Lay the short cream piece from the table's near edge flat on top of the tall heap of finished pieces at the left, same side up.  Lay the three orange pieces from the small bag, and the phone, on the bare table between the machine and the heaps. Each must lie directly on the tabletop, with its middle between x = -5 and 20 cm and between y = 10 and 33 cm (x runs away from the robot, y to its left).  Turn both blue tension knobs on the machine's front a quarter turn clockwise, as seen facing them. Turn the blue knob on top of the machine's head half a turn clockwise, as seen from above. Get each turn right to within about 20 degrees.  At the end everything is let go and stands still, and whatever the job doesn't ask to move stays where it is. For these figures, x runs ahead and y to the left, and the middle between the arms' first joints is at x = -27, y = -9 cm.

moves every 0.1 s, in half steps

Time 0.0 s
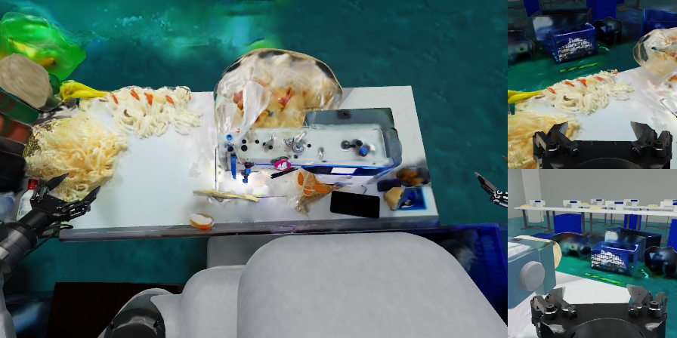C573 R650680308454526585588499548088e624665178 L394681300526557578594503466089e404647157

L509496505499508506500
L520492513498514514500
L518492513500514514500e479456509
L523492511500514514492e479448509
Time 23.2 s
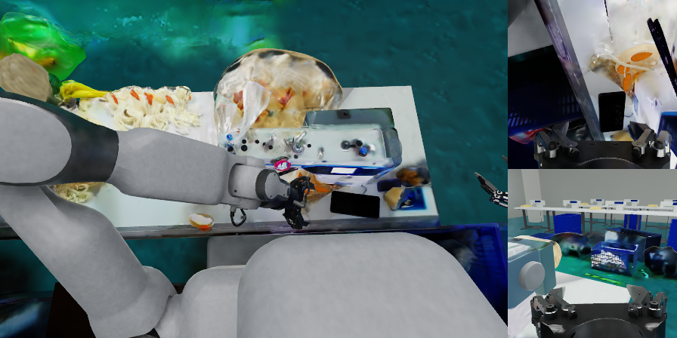C573 R650680308454526585588499548088e624665178 L542698284557582499519488597087e433573284

L526518504498494500500e511532534
L526518502e503540537
L528516500497496495500
L526516500499496496500
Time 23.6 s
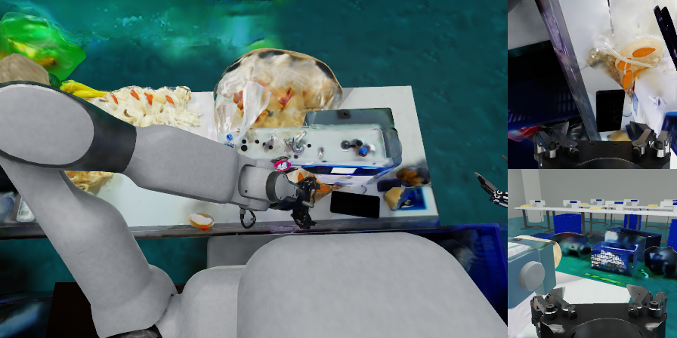C573 R650680308454526585588499548088e624665178 L546701285558582500516488598087e435579290

L524518499498496498500
L526518500498496500500e508542533
L526518502498494500500e501552536
L528514500497494495500
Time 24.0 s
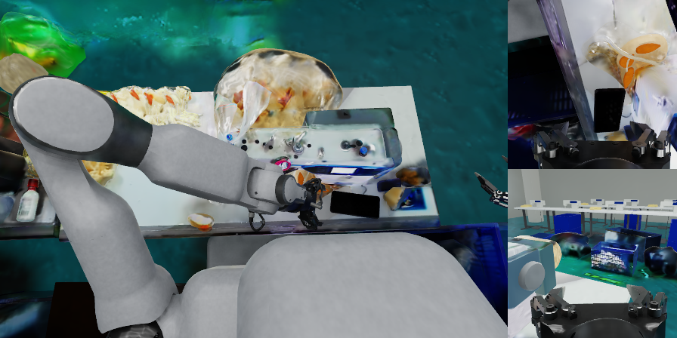C573 R650680308454526585588499548088e624665178 L551704285558581502512489599087e438586296

L526516500
L526518502498496498500
L526518502e506552529
L526518502498496500500e500562532
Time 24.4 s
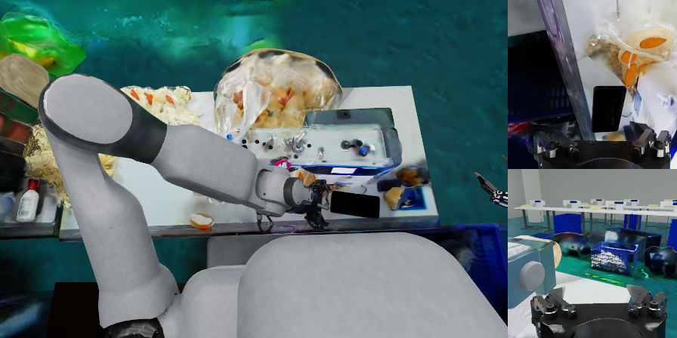C573 R650680308454526585588499548088e624665178 L556708285559581503510489599087e441593301

L528516500496494497500
L528516500498494498500
L526518500498496498500e509550521
L526516502498496498500e501560522
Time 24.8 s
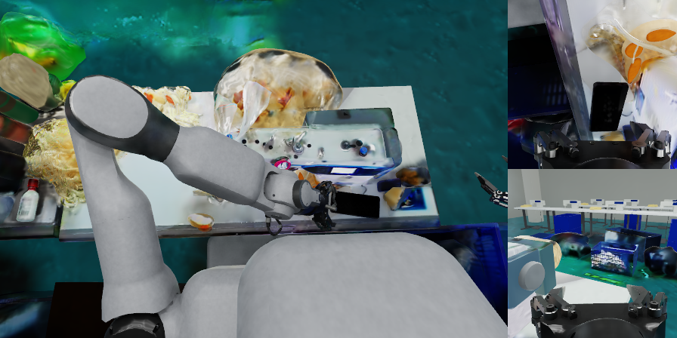C573 R650680308454526585588499548088e624665178 L561711286560580504506490599087e443602305

L526516504498494498500
L526516504498494498500
L526518502e508556515
L526518504498496498500e502566516
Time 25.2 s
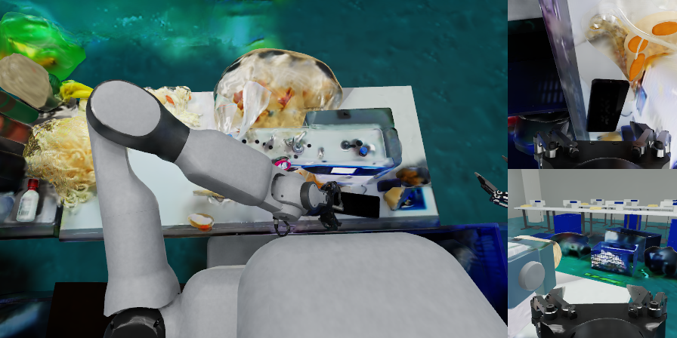C573 R650680308454526585588499548088e624665178 L566714286560580506503491600087e445611308

L528518502497494495500
L524518503
L516510502
L513510506500496500500e497544506
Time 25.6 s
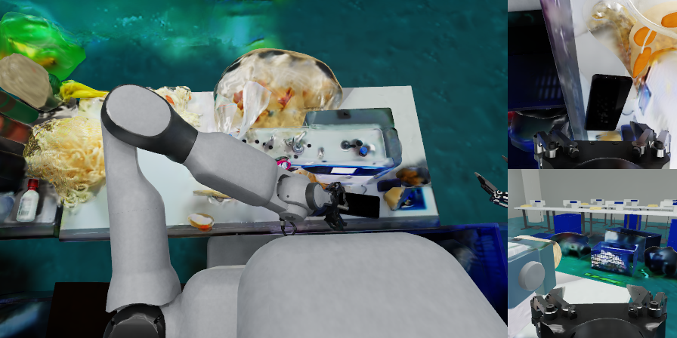C573 R650680308454526585588499548088e624665178 L570717287561579506501491600087e447618310

L515514506e497554508
L518514502496496497500
L515512508
L513510506
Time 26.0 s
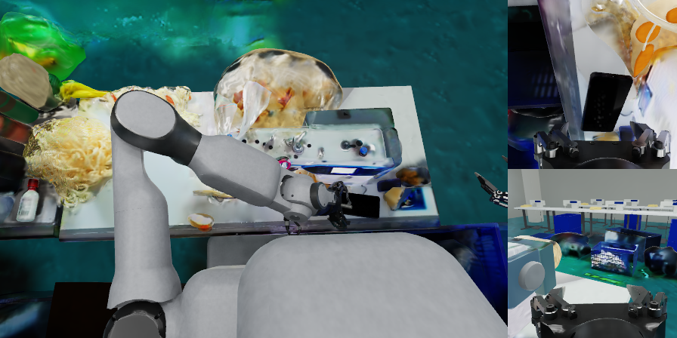C573 R650680308454526585588499548088e624665178 L573719288562578507499492600087e447625311

L511510506500496500500
L512510504e502534502
L510510501e498536502
L512508502
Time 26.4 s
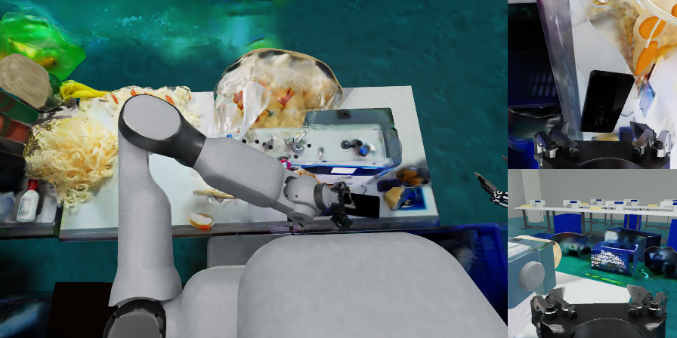C573 R650680308454526585588499548088e624665178 L575721288561579508497492600087e449629311

L509508505498498498500
L507506505
L506508503
L508508503500498500500
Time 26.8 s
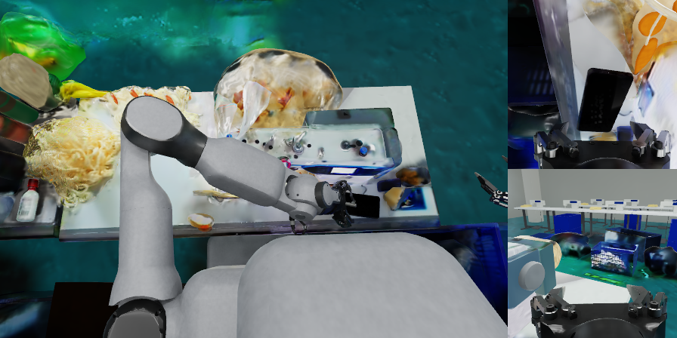C573 R650680308454526585588499548088e624665178 L577722289562578508496493600087e449631311

L508510503
L508510503
L506510503500498500500
L506510501
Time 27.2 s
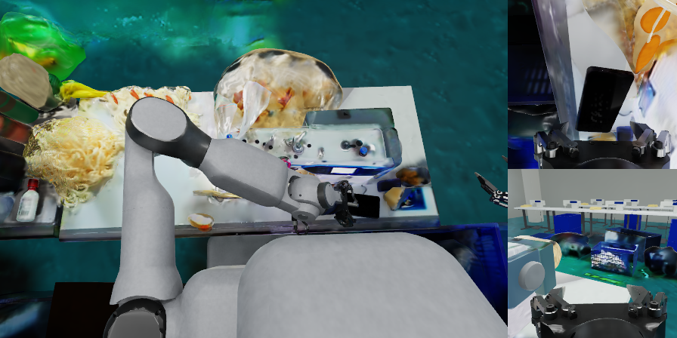C573 R650680308454526585588499548088e624665178 L578723290562578508495493600087e451632311

L506510503500498500500
L506508503
L504506503
L500504500
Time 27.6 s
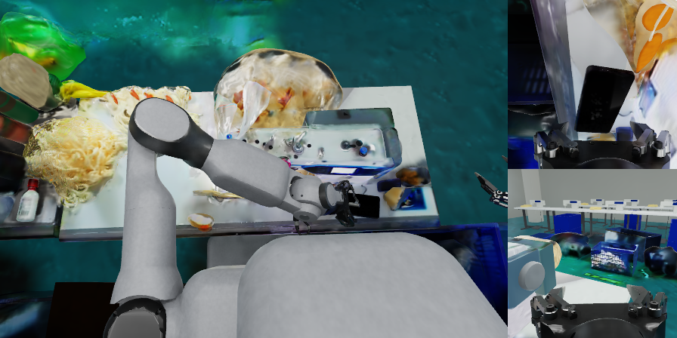C573 R650680308454526585588499548088e624665178 L579724290562578509495493600087e452633311

hold
hold
hold
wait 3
L508510501
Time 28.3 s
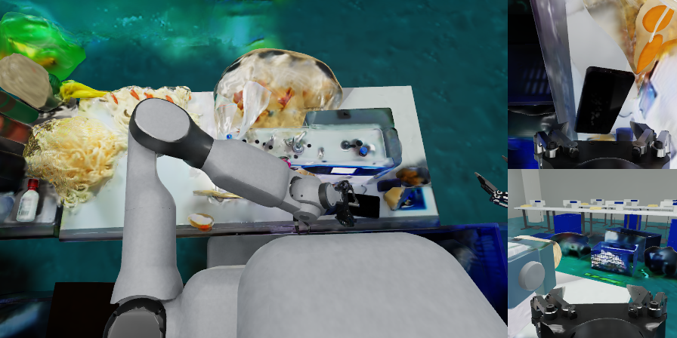C573 R650680308454526585588499548088e624665178 L579724290562578509495493600087e452633311

L518518502
L520522505
L520520505
L518522504
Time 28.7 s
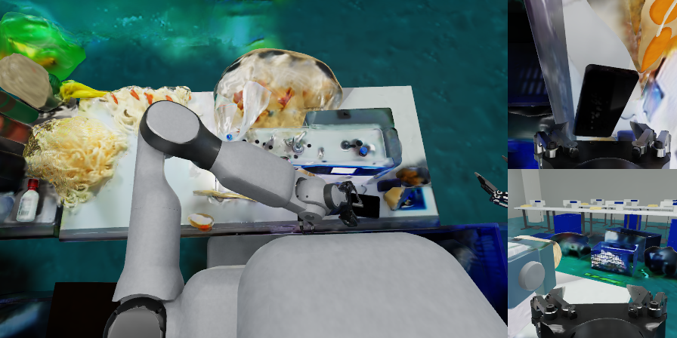C573 R650680308454526585588499548088e624665178 L583728291562578509495492600087e456637311

L516524502
L516524502
L512514500
L508514499
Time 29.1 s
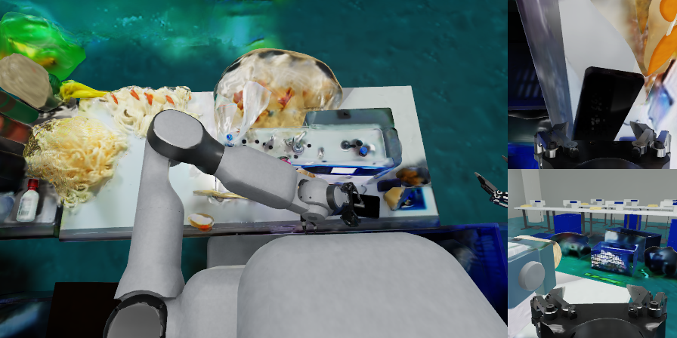C573 R650680308454526585588499548088e624665178 L585733291562578509495493600087e456645310

L508516501
L506516501
L504506501498500500473
L502500500498500500473
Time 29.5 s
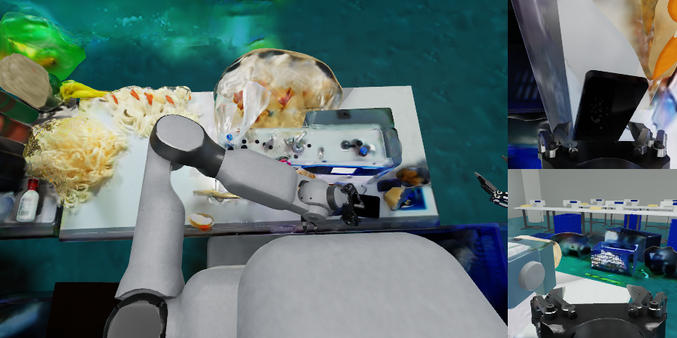C573 R650680308454526585588499548088e624665178 L586735291562578509495493600078e456649310

L502498502500500500481
L500498502500500500485
L500498502500500500485
L500498502500500500485
L500486498
L501476494
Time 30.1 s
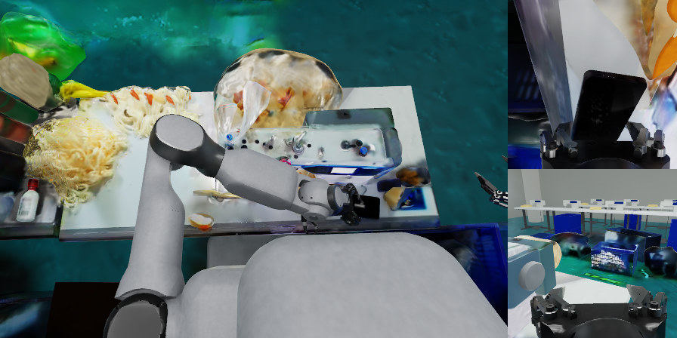C573 R650680308454526585588499548088e624665178 L586734291562578508495494600076e456649310

L503472494
L503472494
L501470494
L501466494e503472505
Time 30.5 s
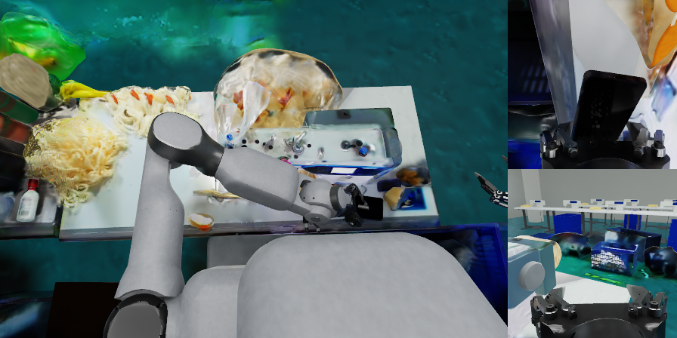C573 R650680308454526585588499548088e624665178 L586729289562578508495494600076e456647310

L501472496e503474505
L502484500
L503494496
hold
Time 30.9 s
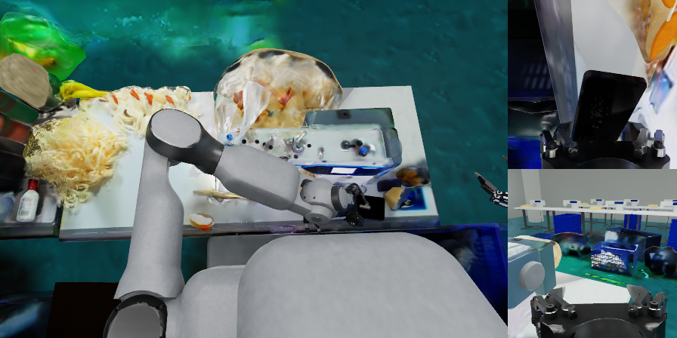C573 R650680308454526585588499548088e624665178 L586726289562578508495493600076e456644311

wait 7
L488500500
L476500499
L470500500500498500490e485458504
L468502498e489452505
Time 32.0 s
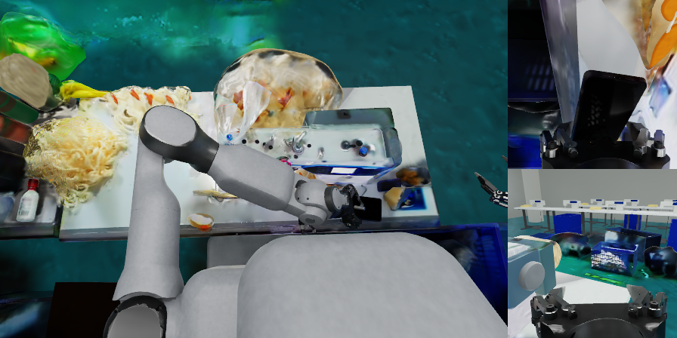C573 R650680308454526585588499548088e624665178 L582726288563577508494494600076e453640311

L465502501
L468504500498498502490
L472502498
L470502498
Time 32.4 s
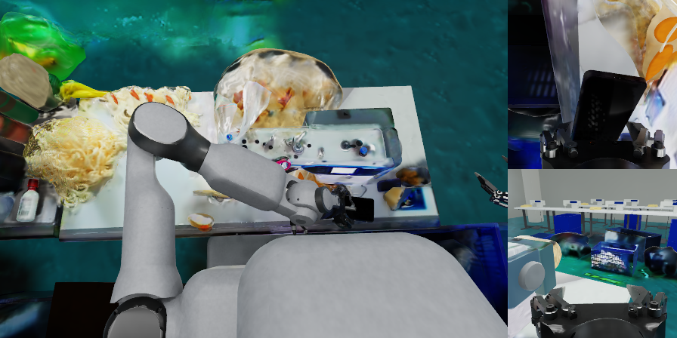C573 R650680308454526585588499548088e624665178 L576726288562578508493495600076e449637311

L468502498e476484499
L468502500500498500490e476484499
L466502497
L466504497
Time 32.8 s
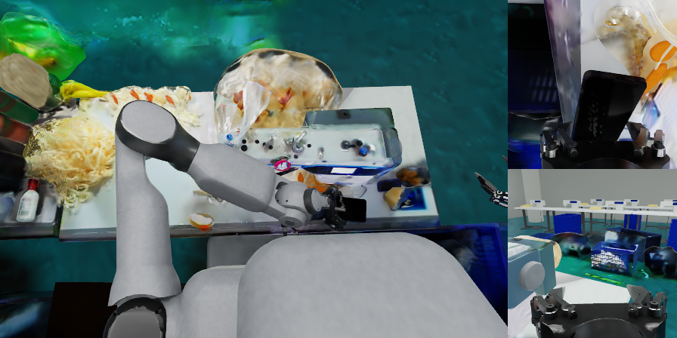C573 R650680308454526585588499548088e624665178 L571726287562578509493495600076e445635311

L468502498500498502490
L472502498
L470502498498498500490
L468502500
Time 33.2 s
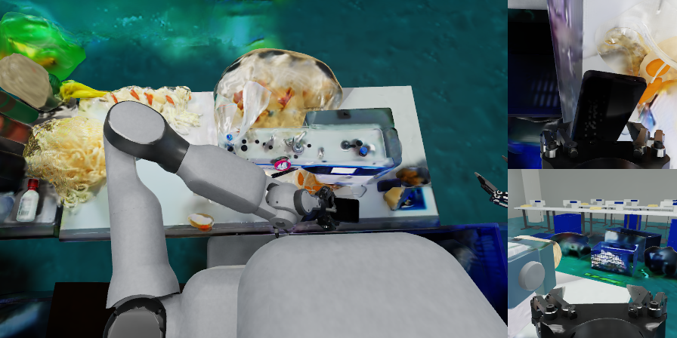C573 R650680308454526585588499548088e624665178 L565725287562578509491495599076e439634309

L468502498
L468502496
L468502496498498500490
L468502498
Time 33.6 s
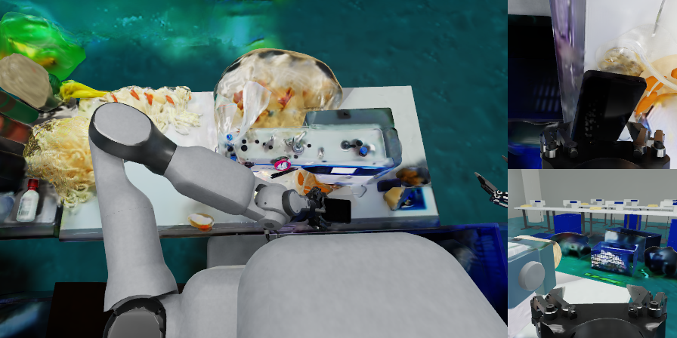C573 R650680308454526585588499548088e624665178 L559725286562578509490496599076e434633308

L468502498
L470502498
L470502496500498502490
L470502496
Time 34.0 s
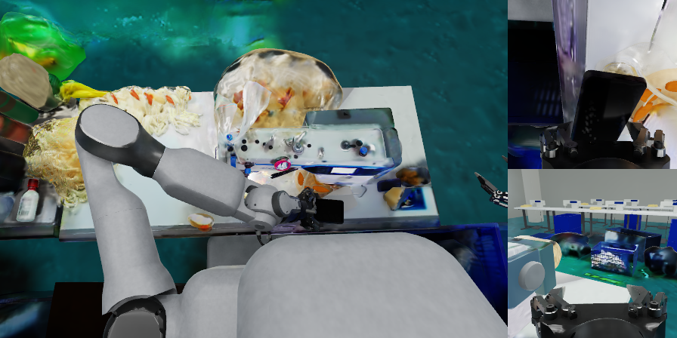C573 R650680308454526585588499548088e624665178 L553725286562578510490496599076e427631306

L468502496
L468502498498498500490
L468500498
L468502498
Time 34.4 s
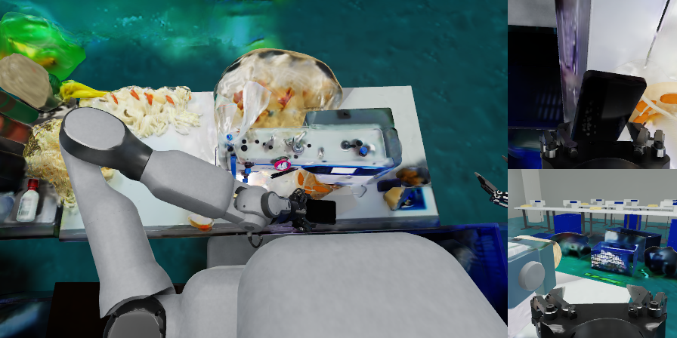C573 R650680308454526585588499548088e624665178 L547725285562578510489497599076e422630304

L468502496498498502490
L470502496
L470502496
L468502498
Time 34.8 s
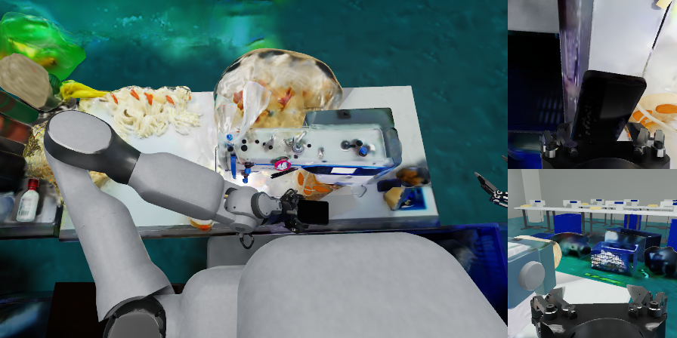C573 R650680308454526585588499548088e624665178 L542725285561579510488497599076e416628301

L468502498
L468500498498498500490
L468500496
L468502496
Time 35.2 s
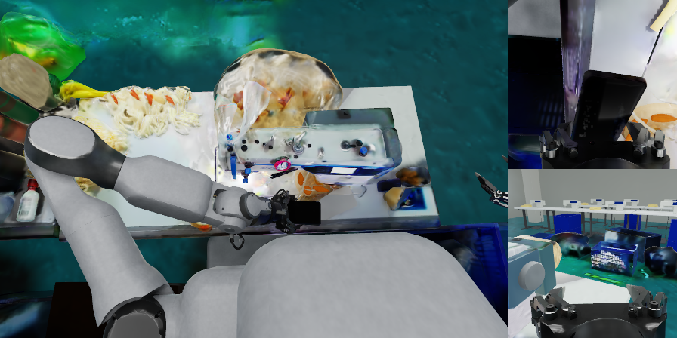C573 R650680308454526585588499548088e624665178 L536725284561578510487498599076e411627298

L468502496
L470502498498498500490
L470502498
L470502498e478482481
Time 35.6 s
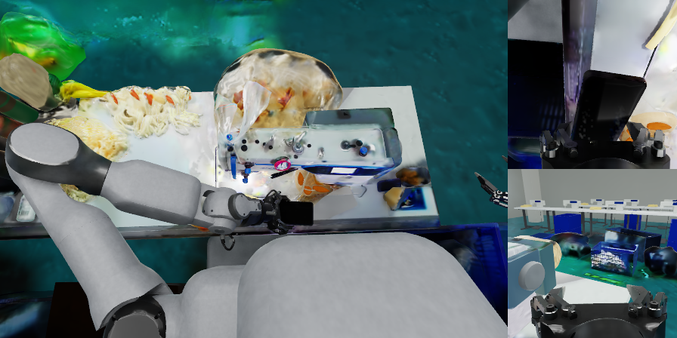C573 R650680308454526585588499548088e624665178 L530725284561578510486499599076e404625293

L468500496e478482481
L468500498500498502490
L468502498
L468502496
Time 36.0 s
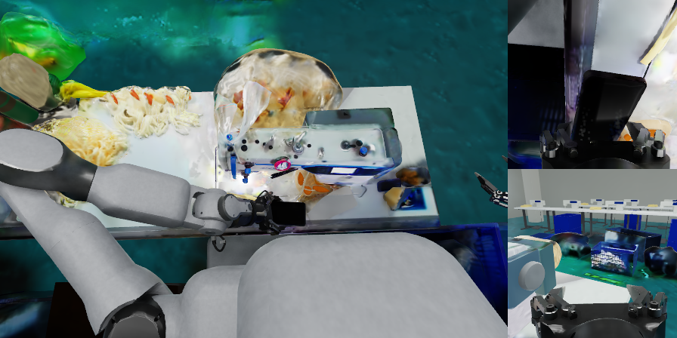C573 R650680308454526585588499548088e624665178 L524725284561579510486498599076e399622289

L466502497
L470502498
L472502498
L470500498
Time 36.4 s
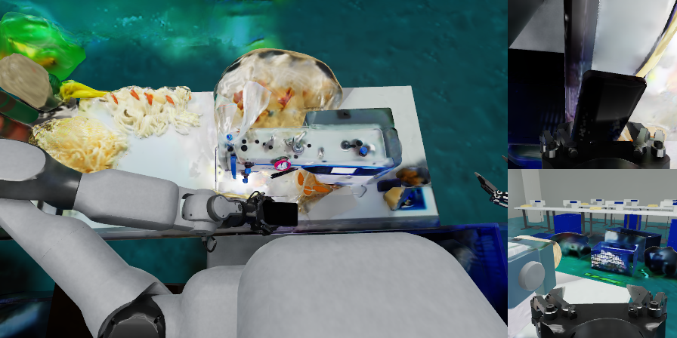C573 R650680308454526585588499548088e624665178 L518725283561579510486498599076e394620283

L468500498498498500490
L468500498
L468502498
L470502498
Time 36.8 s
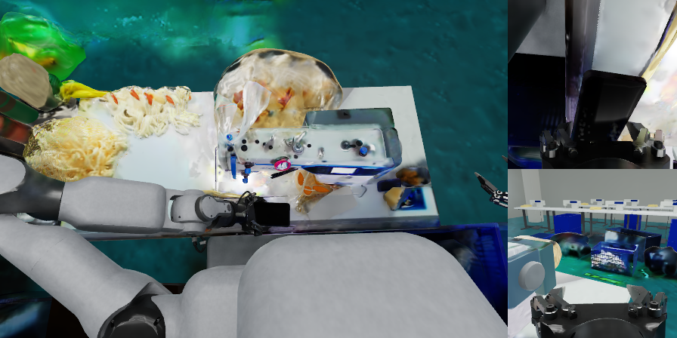C573 R650680308454526585588499548088e624665178 L512725283561579510485499599076e388619276

L470500498
L472500498
L472500500
L470502498
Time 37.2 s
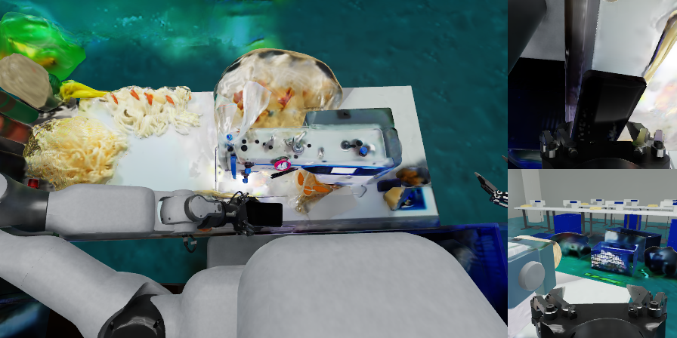C573 R650680308454526585588499548088e624665178 L507725283561579510485499599076e384617269

L468500498
L468500498
L470500500
L470502500
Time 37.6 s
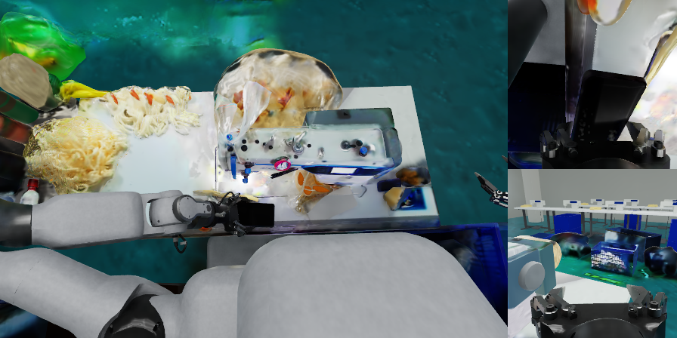C573 R650680308454526585588499548088e624665178 L501724283561579510486499599076e379617260

L470502500
L471500502
L471500502
L469502502
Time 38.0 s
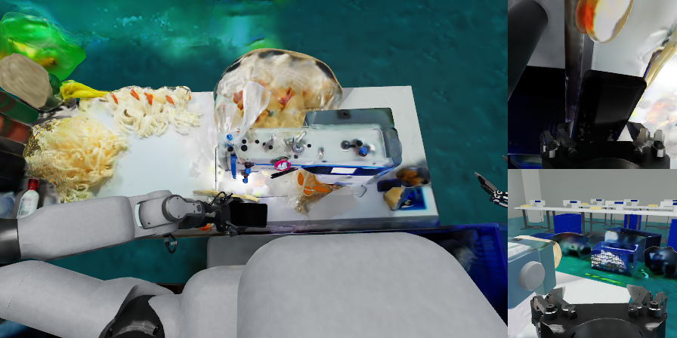C573 R650680308454526585588499548088e624665178 L495724283561579510486499599076e376617251

L467502502498500500490
L469500502
L469500504
L467502502
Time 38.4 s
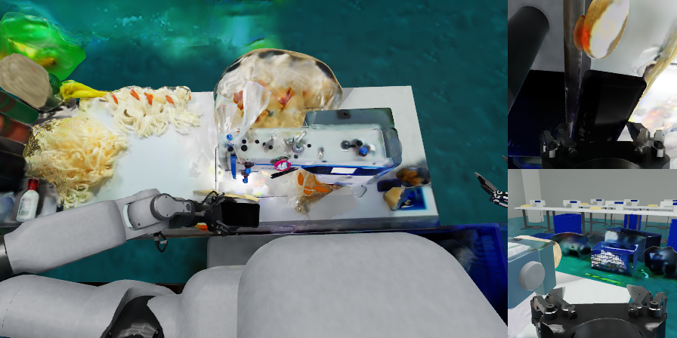C573 R650680308454526585588499548088e624665178 L489724283561579509486500599076e373619241

L467502502
L471502502
L471500504
L469502504
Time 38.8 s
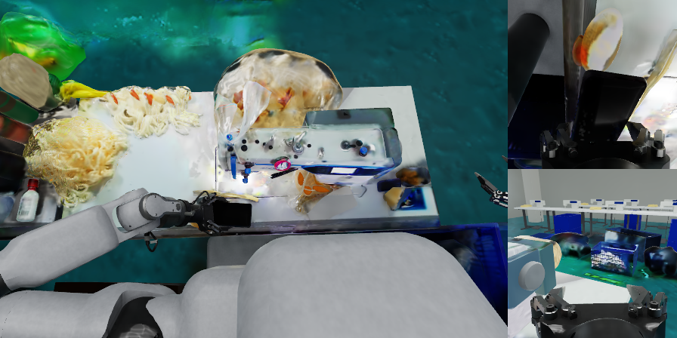C573 R650680308454526585588499548088e624665178 L483724283561579509487500599076e371624230

L469502506500500500490e495528451
L471502504e497534449
L471500506
L469500504
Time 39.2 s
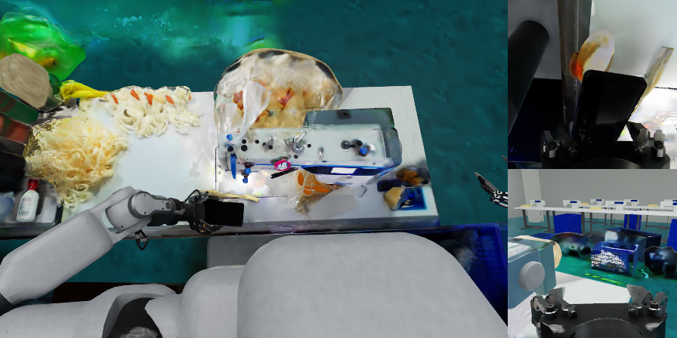C573 R650680308454526585588499548088e624665178 L477724283561579508488500599076e370631220

L469502504
L473500506
L475500509
L474500511500500500490
